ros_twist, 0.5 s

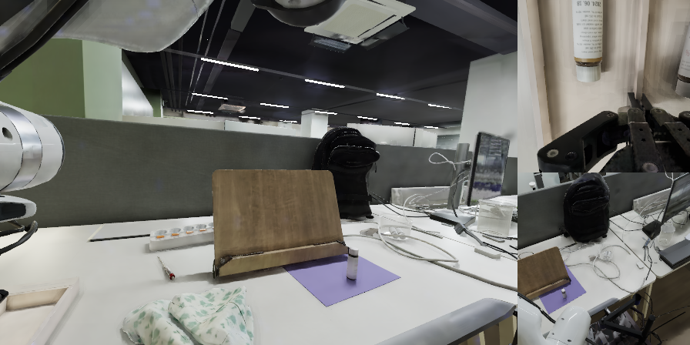R 403 577 28, 0 2 -100, -1 100 2, 5. Camera 51 311 305, 92 -39 -10, -38 -92 5

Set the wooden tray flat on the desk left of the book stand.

twist: {linear: {x: -0.008, y: -0.010, z: -0.011}, angular: {x: -0.02, y: 0.01, z: 0.01}}
gripper: {position: 0.000}
